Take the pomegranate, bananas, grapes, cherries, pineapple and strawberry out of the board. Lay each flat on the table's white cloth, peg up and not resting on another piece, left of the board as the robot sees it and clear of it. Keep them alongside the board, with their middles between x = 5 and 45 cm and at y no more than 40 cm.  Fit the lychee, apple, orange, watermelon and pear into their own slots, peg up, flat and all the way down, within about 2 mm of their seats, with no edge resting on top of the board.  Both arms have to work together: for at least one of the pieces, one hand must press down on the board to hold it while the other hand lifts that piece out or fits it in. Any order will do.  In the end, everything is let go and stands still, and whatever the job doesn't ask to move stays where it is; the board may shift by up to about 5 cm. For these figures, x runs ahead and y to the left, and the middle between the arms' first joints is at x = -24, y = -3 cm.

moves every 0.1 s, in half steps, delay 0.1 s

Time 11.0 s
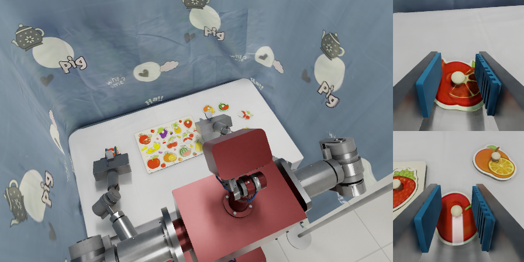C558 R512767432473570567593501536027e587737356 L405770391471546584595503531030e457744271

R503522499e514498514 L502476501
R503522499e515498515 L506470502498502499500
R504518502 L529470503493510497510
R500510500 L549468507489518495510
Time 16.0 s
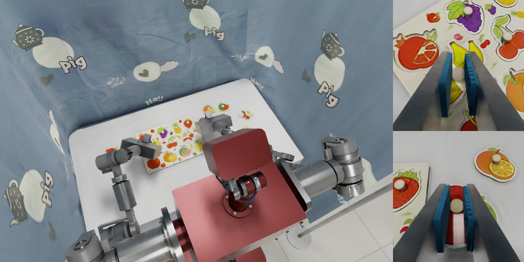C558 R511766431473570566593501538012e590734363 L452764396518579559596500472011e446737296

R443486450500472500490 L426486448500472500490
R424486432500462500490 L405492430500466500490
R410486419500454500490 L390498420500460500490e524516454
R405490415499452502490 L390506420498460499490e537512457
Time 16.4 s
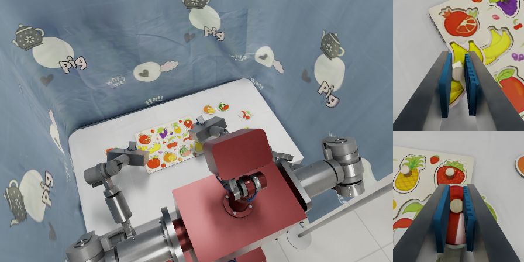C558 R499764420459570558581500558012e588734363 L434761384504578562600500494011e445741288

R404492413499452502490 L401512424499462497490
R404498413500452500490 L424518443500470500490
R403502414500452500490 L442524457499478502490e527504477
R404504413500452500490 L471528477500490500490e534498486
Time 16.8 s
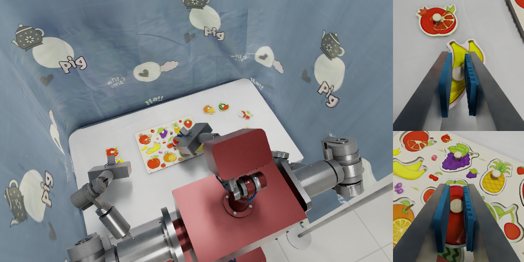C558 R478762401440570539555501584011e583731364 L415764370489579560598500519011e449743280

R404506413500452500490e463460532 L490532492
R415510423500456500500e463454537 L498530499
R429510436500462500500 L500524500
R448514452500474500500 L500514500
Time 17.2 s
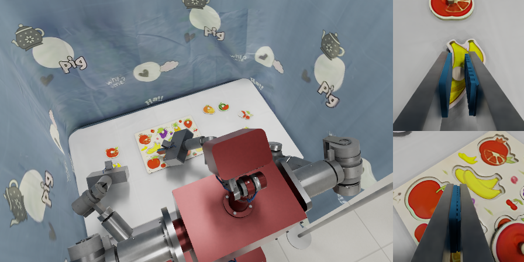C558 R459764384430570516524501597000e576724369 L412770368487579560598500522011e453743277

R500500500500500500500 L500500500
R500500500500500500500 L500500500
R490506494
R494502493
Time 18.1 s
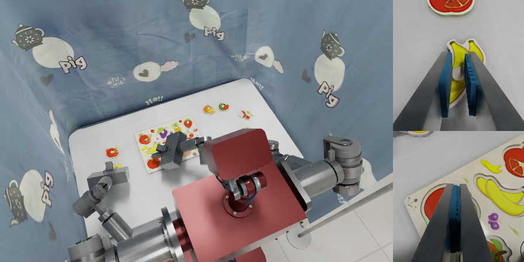C558 R455766380429570512517501599000e573722369 L412771368487579560598500522011e454743276

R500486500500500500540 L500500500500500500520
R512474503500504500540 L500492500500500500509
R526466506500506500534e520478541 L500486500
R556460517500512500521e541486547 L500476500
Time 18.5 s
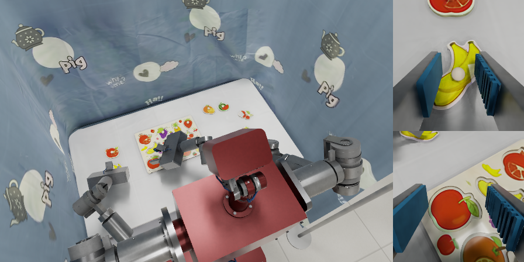C558 R456761378429569512517501598061e574722371 L412771368487579560598500521030e454743277

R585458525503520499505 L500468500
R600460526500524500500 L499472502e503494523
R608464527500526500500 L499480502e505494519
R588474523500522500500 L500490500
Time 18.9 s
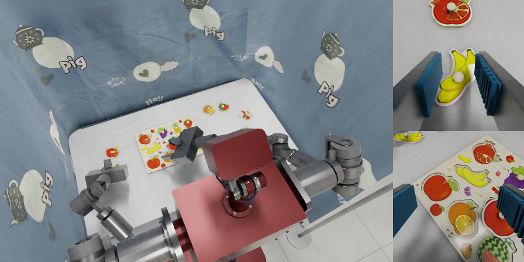C558 R474752383432569522532501595073e584722377 L412766368487579560598500521030e453742280

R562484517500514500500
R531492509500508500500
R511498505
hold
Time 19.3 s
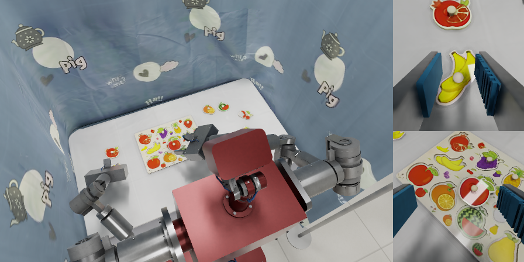C558 R485749387434570529541501591073e591725377 L412765368487579560598500522030e453742281

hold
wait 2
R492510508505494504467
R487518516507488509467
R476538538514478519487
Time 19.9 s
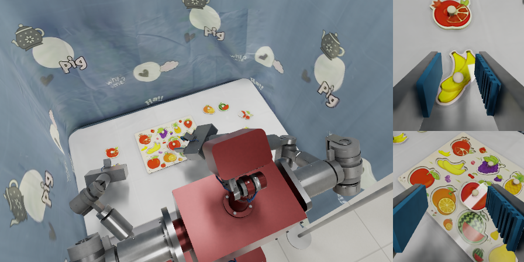C558 R483749387431567528538500593048e593725377 L412765368487579560598500522030e453742281

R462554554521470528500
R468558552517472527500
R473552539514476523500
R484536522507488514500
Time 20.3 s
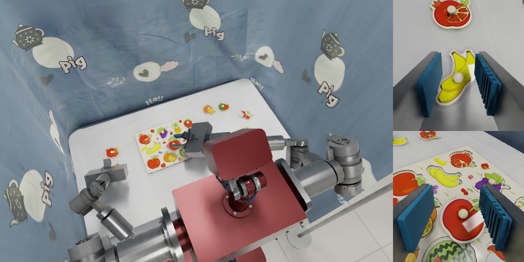C558 R476760397416550520520494598041e604728376 L412765368487579560598500522030e453742281

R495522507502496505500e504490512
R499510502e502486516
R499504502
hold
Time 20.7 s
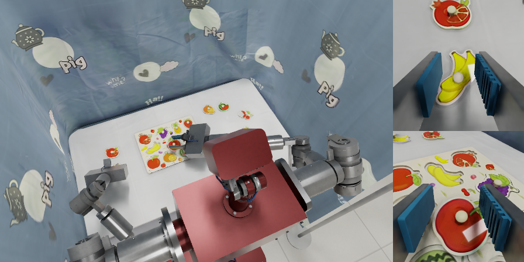C558 R475764398413545517515492599041e606727378 L412765368487579560598500522030e453742281

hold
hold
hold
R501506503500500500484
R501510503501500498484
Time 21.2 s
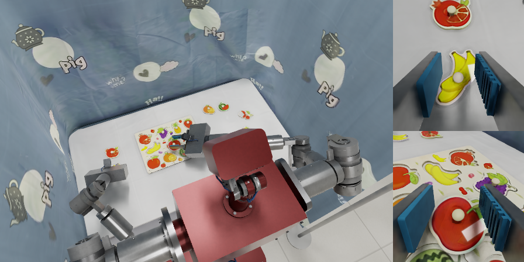C558 R475765399413546518516492598036e606727378 L412765368487579560598500522030e453742281

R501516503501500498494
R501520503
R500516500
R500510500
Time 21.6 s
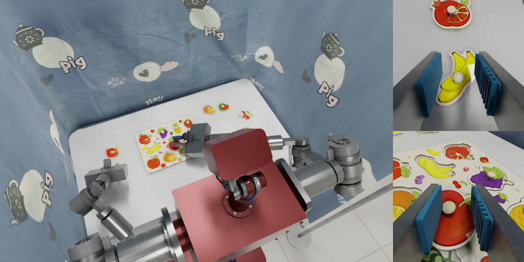C558 R475768401413546519517492598026e606727377 L412765368487579560598500522030e453742281

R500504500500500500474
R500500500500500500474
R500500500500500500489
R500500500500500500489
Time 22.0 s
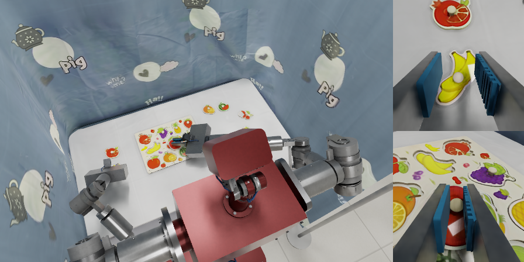C558 R476769401413546519517491598012e606728377 L412765368487579560598500522030e453742281

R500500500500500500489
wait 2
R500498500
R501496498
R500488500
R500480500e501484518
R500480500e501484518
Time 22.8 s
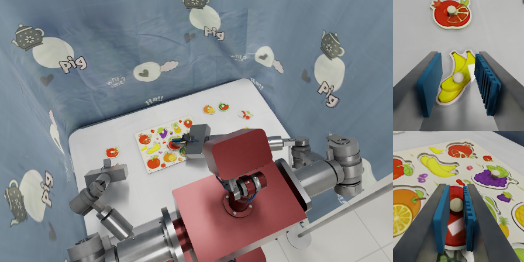C558 R475767399413546518516492598012e606727377 L412765368487579560598500522030e453742281

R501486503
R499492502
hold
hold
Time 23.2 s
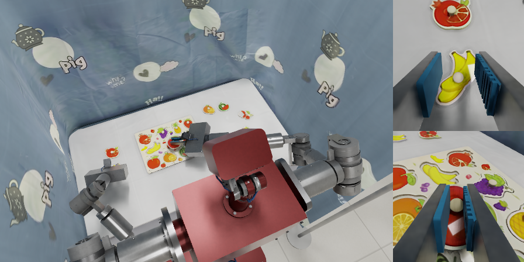C558 R475764399413546518516492598012e606725379 L412765368487579560598500522030e453742281

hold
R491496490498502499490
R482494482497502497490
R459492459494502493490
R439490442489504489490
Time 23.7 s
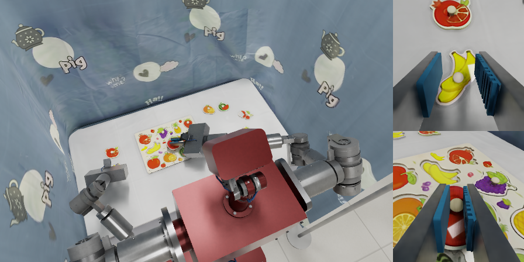C558 R473765398415549519518493598012e602725379 L412765368487579560598500522030e453742281

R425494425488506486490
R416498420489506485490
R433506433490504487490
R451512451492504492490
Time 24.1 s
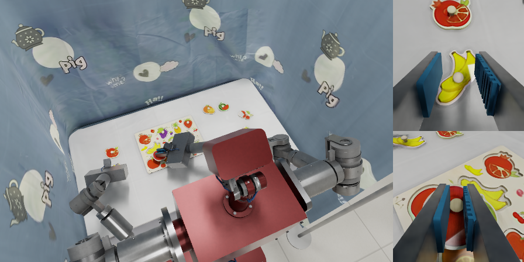C558 R457764382421558517521499598012e583723375 L412765368487579560598500522030e453742281

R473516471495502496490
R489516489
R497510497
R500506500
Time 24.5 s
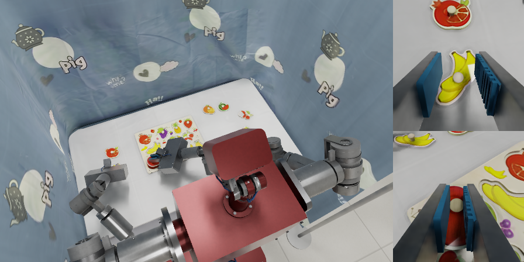C558 R453767379423561518523501597012e576722372 L412765368487579560598500522030e453742281

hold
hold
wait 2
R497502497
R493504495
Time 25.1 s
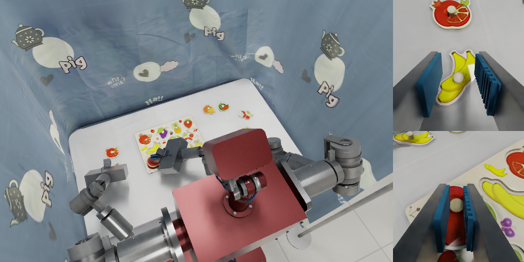C558 R453768378423561518523501597012e576722371 L412765368487579560598500522030e453742281

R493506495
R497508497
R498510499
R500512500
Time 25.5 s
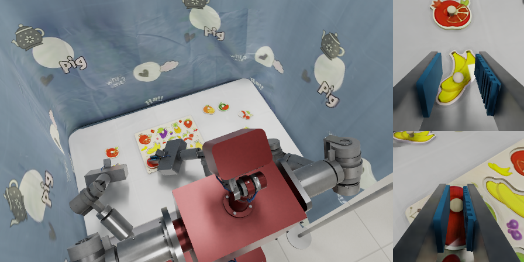C558 R452769378423561518523501597012e575723370 L412765368487579560598500522030e453742281

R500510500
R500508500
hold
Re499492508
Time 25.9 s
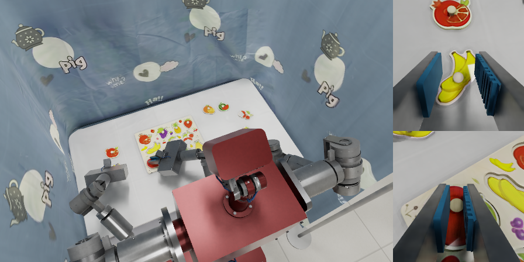C558 R452771378423561518523501597012e575723370 L412765368487579560598500522030e453742281

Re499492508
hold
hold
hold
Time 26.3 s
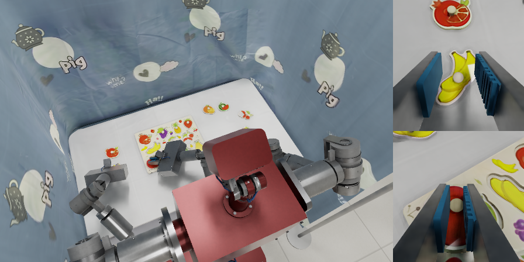C558 R451771377423561518523500597012e574722370 L412765368487579560598500522030e453742281

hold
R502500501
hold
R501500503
